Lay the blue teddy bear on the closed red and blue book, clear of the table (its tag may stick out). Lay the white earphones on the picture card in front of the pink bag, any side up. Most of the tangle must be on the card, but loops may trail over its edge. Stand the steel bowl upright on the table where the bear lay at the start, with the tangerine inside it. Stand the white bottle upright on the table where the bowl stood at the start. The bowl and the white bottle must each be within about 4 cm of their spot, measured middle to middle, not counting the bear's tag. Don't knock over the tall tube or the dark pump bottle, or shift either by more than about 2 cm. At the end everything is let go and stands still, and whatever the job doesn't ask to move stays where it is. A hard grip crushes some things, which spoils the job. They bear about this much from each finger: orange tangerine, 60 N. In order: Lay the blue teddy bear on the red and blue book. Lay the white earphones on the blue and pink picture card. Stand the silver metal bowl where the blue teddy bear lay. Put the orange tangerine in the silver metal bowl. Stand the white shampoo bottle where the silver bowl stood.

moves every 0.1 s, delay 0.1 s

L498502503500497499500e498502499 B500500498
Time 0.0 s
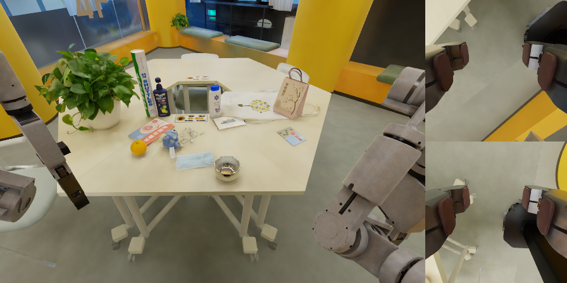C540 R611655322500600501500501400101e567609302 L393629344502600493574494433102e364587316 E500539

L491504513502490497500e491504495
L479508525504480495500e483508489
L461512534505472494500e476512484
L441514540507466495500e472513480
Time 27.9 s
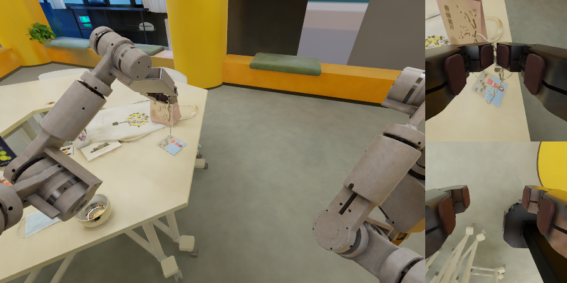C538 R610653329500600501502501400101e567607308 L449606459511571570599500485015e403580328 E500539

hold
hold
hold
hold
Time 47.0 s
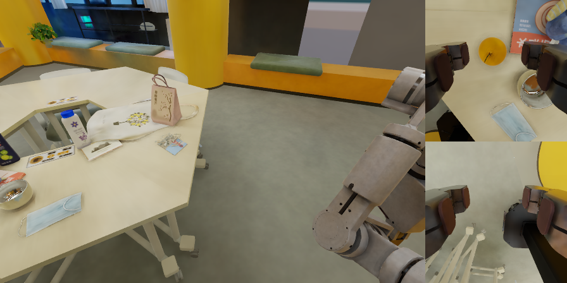C538 R610653329500600501502501400101e567607308 L280637342482598501506500600102e332588294 E500539

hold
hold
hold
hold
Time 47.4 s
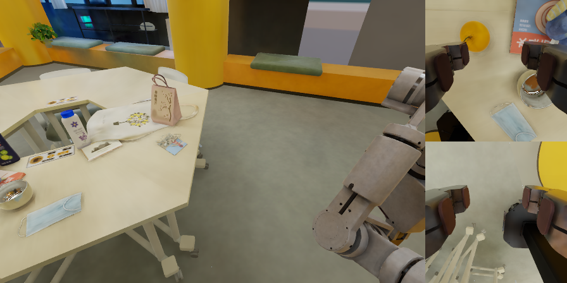C538 R610653329500600501502501400101e567607308 L280637342482598501506500600102e332588294 E500539

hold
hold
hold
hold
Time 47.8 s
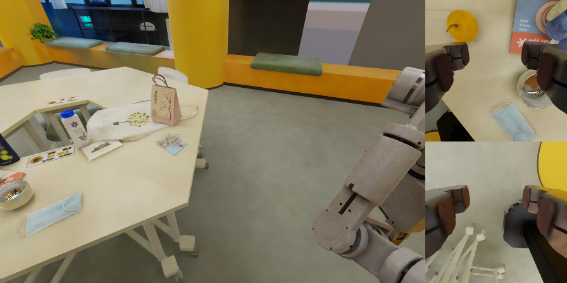C538 R610653329500600501502501400101e567607308 L280637342482598501506500600102e331588294 E500539

hold
L496501496
L493503491
L491504489
L491504489
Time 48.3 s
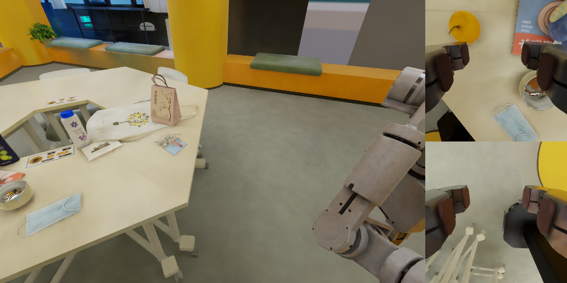C538 R610653329500600501502501400101e567607308 L279638339482598501506500600102e331589293 E500539

L491503489
L491504489
L494502493
L494502493
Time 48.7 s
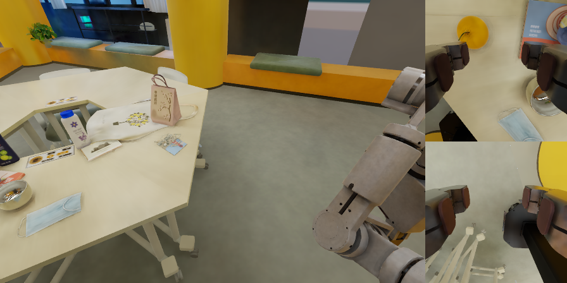C538 R610653329500600501502501400101e567607308 L275640335483598500506501600102e329590290 E500539

L493503491
L491504489
L491504489
L491504489
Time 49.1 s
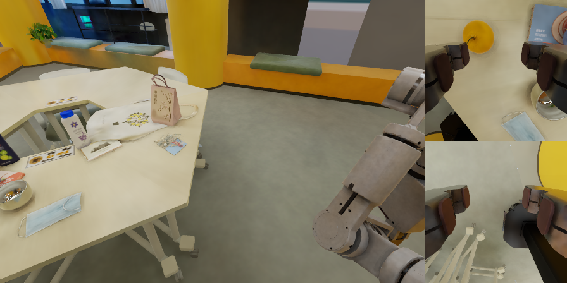C538 R610653329500600501502501400101e567607308 L272641331483598500506501600102e328591287 E500539

L491503489
L495502493
L495502493
L492503491
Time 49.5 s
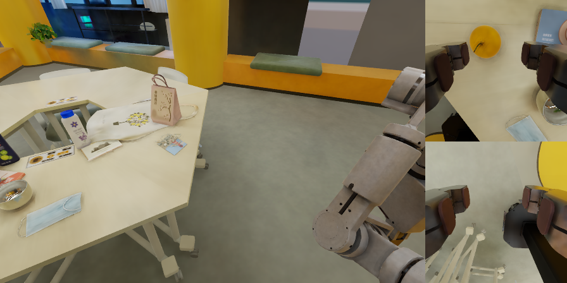C538 R610653329500600501502501400101e567607308 L270642327483598500506501600102e326592284 E500539

L491504489
L491504489
L491504489
L491503489
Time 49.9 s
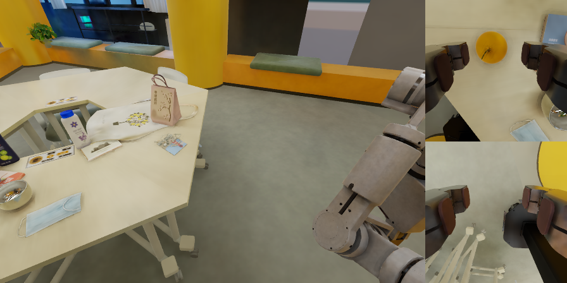C538 R610653329500600501502501400101e567607308 L266643323482598501506500600102e325593282 E500539

L495502493
L498507498
L499512500
L500514499
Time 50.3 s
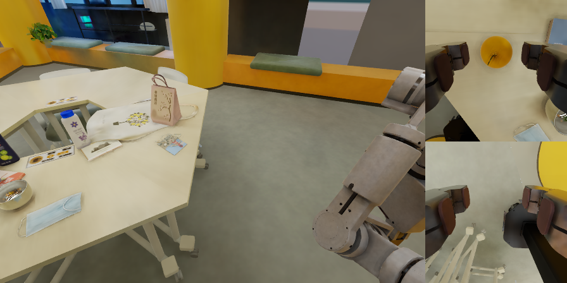C538 R610653329500600501502501400101e567607308 L264644321482598501506500600102e324594280 E500539

L501515499
L501510499
L500510500
L500512500
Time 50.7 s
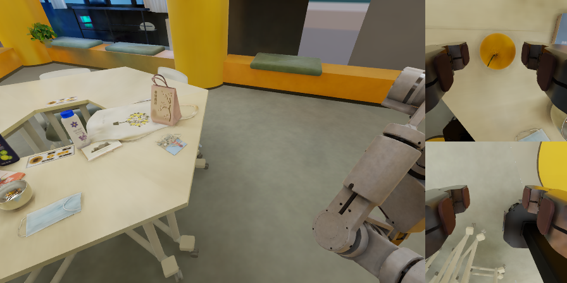C538 R610653329500600501502501400101e567607308 L264651321483598500506501600102e326598278 E500539

L500513499
L500512500
L500510500
L500507500
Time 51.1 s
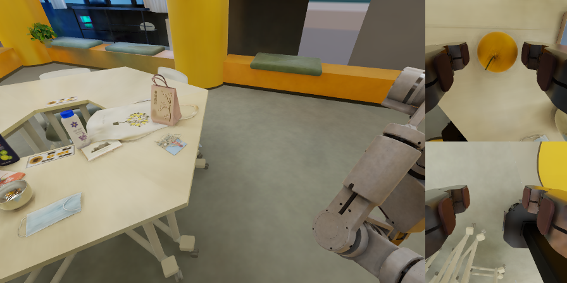C538 R610653329500600501502501400101e567607308 L264655321483598500506501600102e327601278 E500539

L501507500
L501507500
L500505499
L500502499500500500470
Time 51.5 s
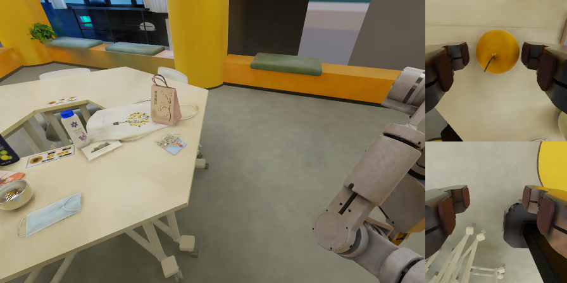C538 R610653329500600501502501400101e567607308 L264658321483598500506501600102e328603277 E500539

L500500500500500500470
hold
hold
hold
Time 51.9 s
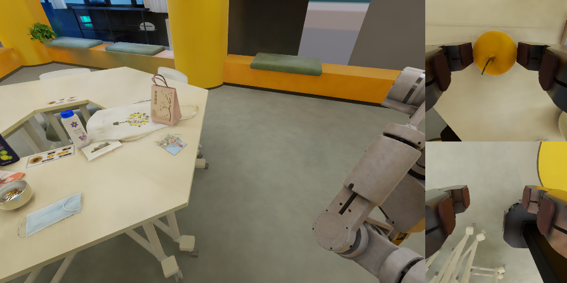C538 R610653329500600501502501400101e567607308 L264658321483598501506500600071e328603277 E500539

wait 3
L500497500
L500495500
L500491500
L500487500
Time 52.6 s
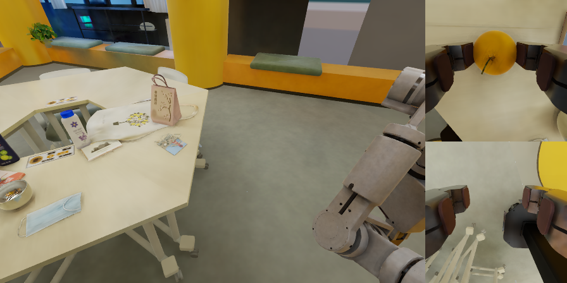C538 R610653329500600501502501400101e567607308 L264657321482598501506500600071e328602277 E500539

L499485501
L499489501
L500495500
hold
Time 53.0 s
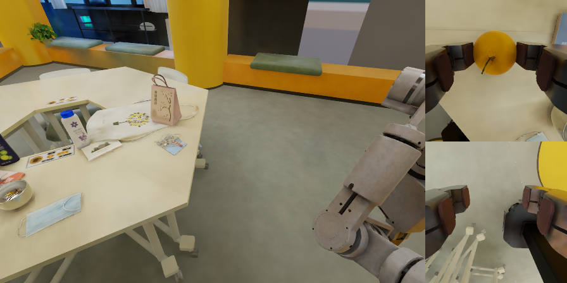C538 R610653329500600501502501400101e567607308 L264652322482598501506500600071e326599278 E500539

hold
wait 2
L506500508500502500500e502499504
L522498529500507498500e506495515
L542493553500514497500e512489529
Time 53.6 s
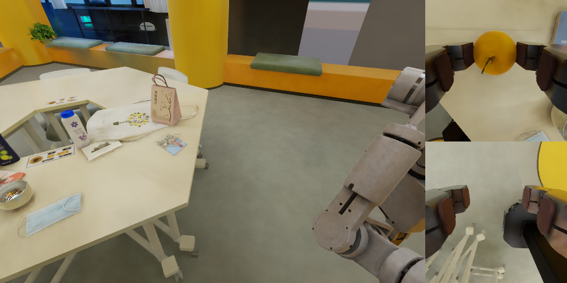C538 R610653329500600501502501400101e567607308 L266652324483598501509501600071e327598281 E500539

L557483571500519497500e518483540
L566472579501522498500e521475545
L567462577501523500500e523470544
L561457566501522503500e523468539
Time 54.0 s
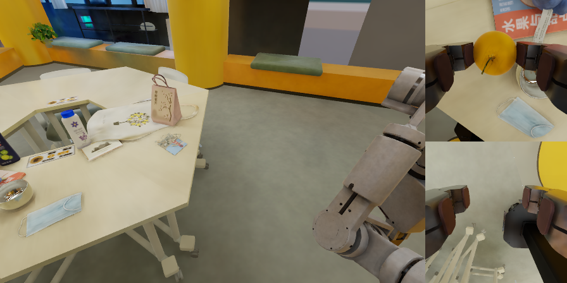C538 R610653329500600501502501400101e567607308 L286645349487599505532500595071e333592294 E500539

L549460550501517503500e519472530
L530474530501510502500e512481518
L511489511501504501500e505494506
L502498502
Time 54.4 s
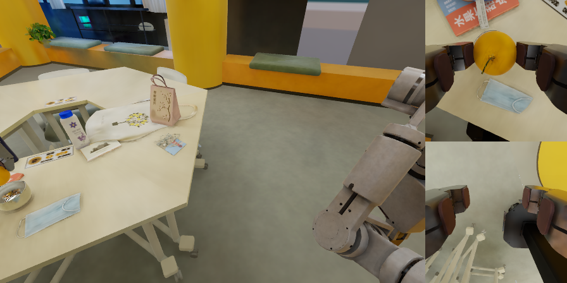C538 R610653329500600501502501400101e567607308 L307630371485598510555500584071e341581307 E500539

hold
hold
hold
L500506500
L500512500
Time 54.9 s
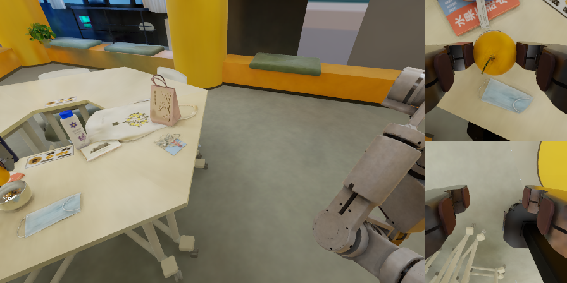C538 R610653329500600501502501400101e567607308 L307631371485598509555500584071e341581307 E500539

L500515499
L500515499
L500515500
L500511500
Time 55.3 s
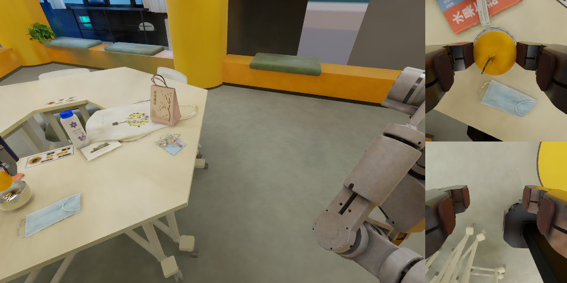C538 R610653329500600501502501400101e567607308 L307637370485599509555501584071e341585305 E500539

L500510499
L500513500
L500515500
L500515499
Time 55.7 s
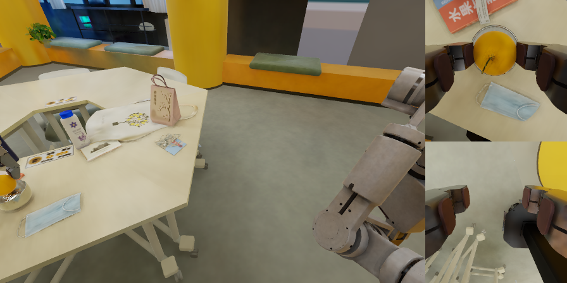C538 R610653329500600501502501400101e567607308 L307642370485599509555501584071e341589304 E500539

L500514499
L500511499
L500508500
L501507500
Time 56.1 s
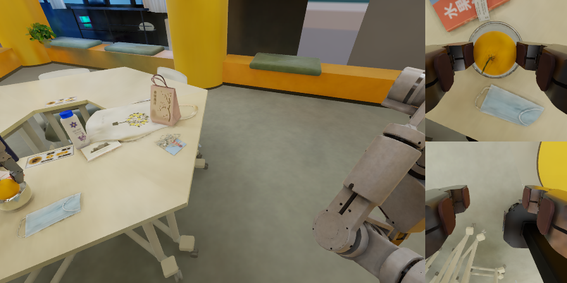C538 R610653329500600501502501400101e567607308 L307647370485599509555501584071e341593302 E500539

L501504500500500500517
L500501500500500500517
L500500500500500500505
hold
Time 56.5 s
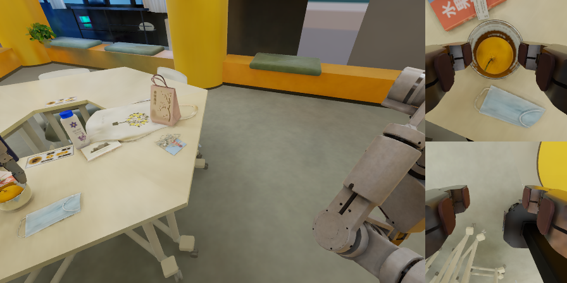C538 R610653329500600501502501400101e567607308 L307648370485599509555501583086e341593302 E500539

L500495500500500500509
L500488500500500500506
L500485501500500500511
L500485501500500500509
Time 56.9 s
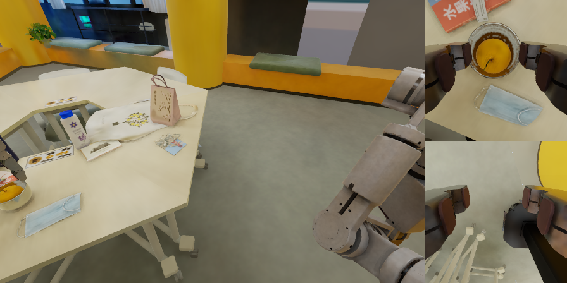C538 R610653329500600501502501400101e567607308 L307646371485598510555500583092e341592303 E500539

L500486500
L500486500
L500485501
L500485501
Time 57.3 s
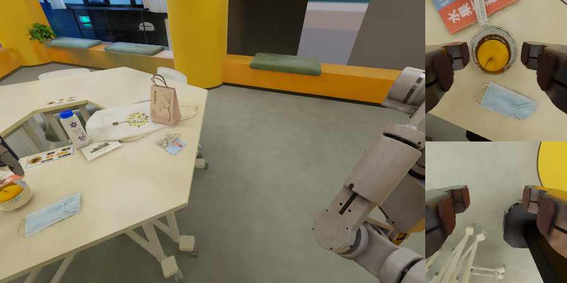C538 R610653329500600501502501400101e567607308 L307639371485598510555500583100e341588305 E500539

L500491500
L500497500
hold
hold
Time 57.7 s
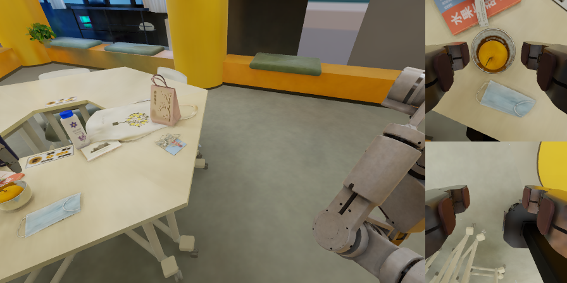C538 R610653329500600501502501400101e567607308 L307636371485598510555500583100e342585306 E500539

hold
L504500516502502502500e506500505
L516497558506506507500e522497519
L535487605511511512500e542490533
L554468633516516517500e556483540
L568448637518519520500e560479537
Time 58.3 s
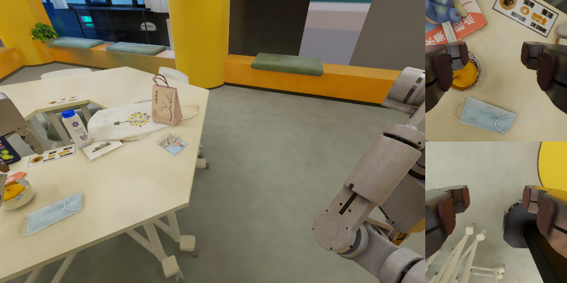C538 R610653329500600501502501400101e567607308 L316631403474593524564498577101e352582315 E500539

L570440616517518518500e554477528
L552453572512512512500e536484517
L523480527505505505500e515494506
L505497505
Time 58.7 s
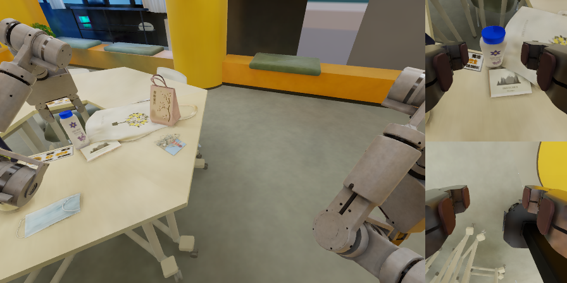C538 R610653329500600501502501400101e567607308 L339611444463579549579499561101e371575325 E500539

hold
hold
hold
hold
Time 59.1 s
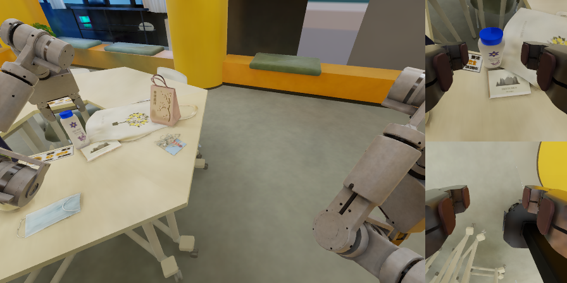C538 R610653329500600501502501400101e567607308 L340611444462578550579500561101e371575325 E500539

hold
L498505501
L496511503
L495514504499499500500
L495514504
L496513503
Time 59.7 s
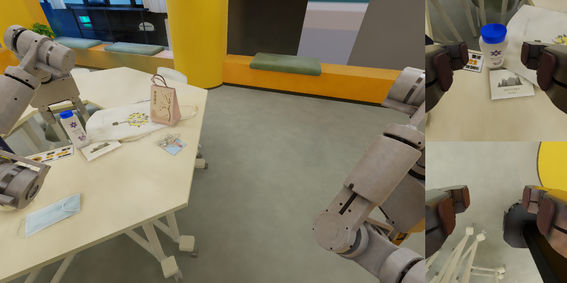C538 R610653329500600501502501400101e567607308 L337616445462579548579500561101e371577325 E500539

L495512504
L496512503
L496512502
L496512504
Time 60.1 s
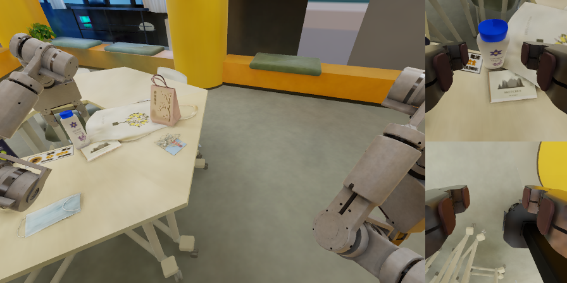C538 R610653329500600501502501400101e567607308 L337620446462579549579500561101e371579324 E500539

L495513504500499500500
L495513503
L496514503
L495514504
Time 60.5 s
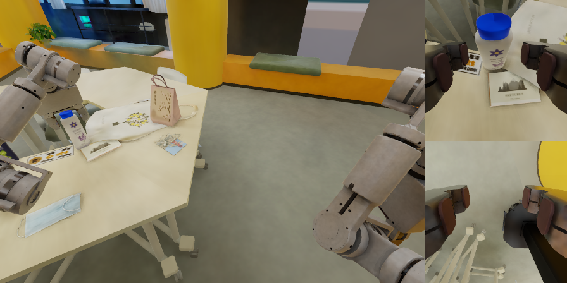C538 R610653329500600501502501400101e567607308 L335625448462579548579500562101e371580324 E500539

L496512503
L496511503500499500500
L496513503
L495514503
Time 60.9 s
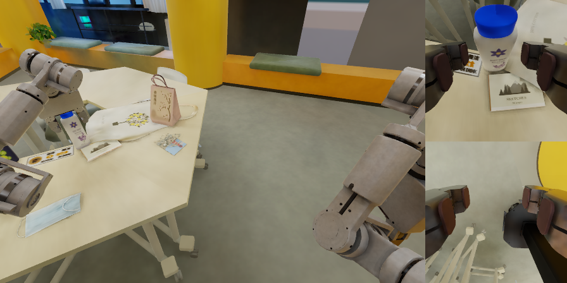C538 R610653329500600501502501400101e567607308 L333630450461579548578500562101e370582323 E500539

L495514504
L495513504e505504500
L495513503e505503501
L498513503500499500500
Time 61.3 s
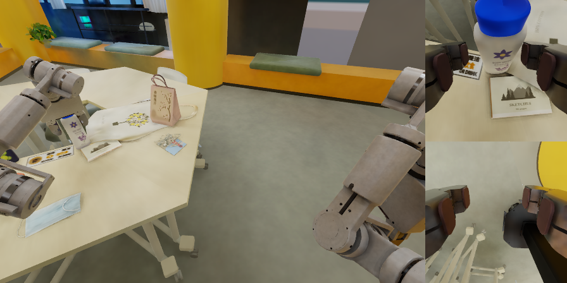C538 R610653329500600501502501400101e567607308 L330635451461578548578500563101e371583323 E500539

L498510502500499500488
L498508502500500500488
L499504501500500500474
L500501500500500500472
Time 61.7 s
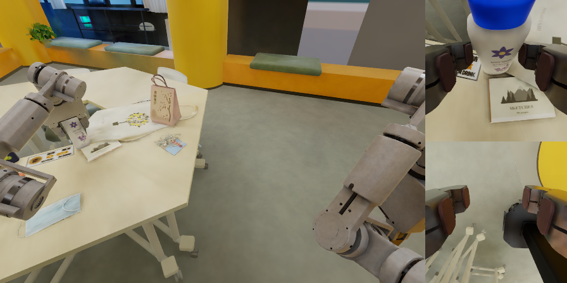C538 R610653329500600501502501400101e567607308 L329639453461578548578500563081e371584323 E500539

L500500501500500500494
L499500501500500500514
hold
L499500501
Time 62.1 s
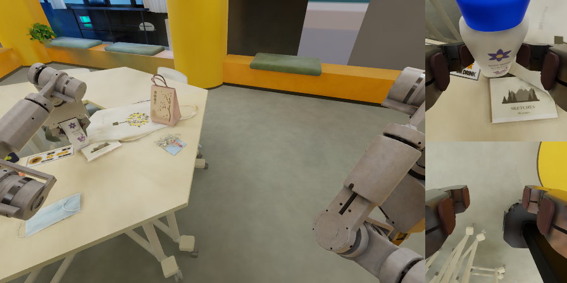C538 R610653329500600501502501400101e567607308 L329640452461579547577500563061e372584323 E500539

L499500502500500500505
L499499502
L499500501500500500508
L499500501
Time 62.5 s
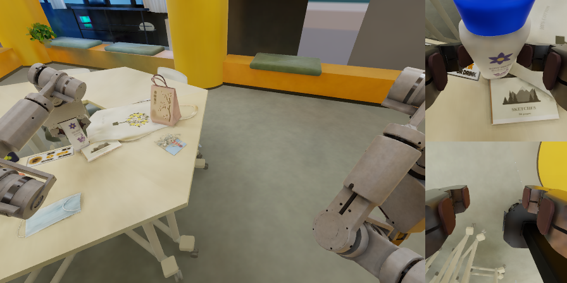C538 R610653329500600501502501400101e567607308 L328640452461579547577501563062e372584323 E500539

L499500500500500500505
hold
L500498500
L500496501500500500505
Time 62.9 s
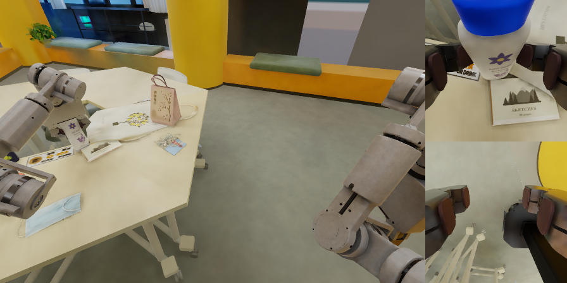C538 R610653329500600501502501400101e567607308 L328640452461579547577501564061e372583323 E500539

L499491501
L500486500500500500506
L500487500
L500488501500508500506
